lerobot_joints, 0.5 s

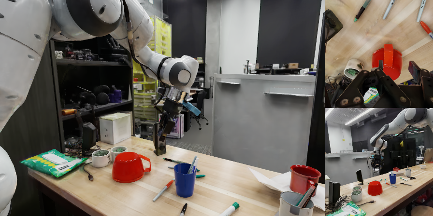R joints -3 24 1 -95 16 106 -142, 609 44 162, -22 29 -93, -74 -67 -4, 56. Camera -50 -390 437, 83 53 -19, 54 -84 0
{"j1.pos": -3.3, "j2.pos": 24.1, "j3.pos": 1.4, "j4.pos": -94.9, "j5.pos": 16.3, "j6.pos": 105.7, "j7.pos": -141.5, "grip.pos": 64}

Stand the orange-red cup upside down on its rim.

{"j1.pos": -3.2, "j2.pos": 24.8, "j3.pos": 1.3, "j4.pos": -94.1, "j5.pos": 16.1, "j6.pos": 104.0, "j7.pos": -139.2, "grip.pos": 64}
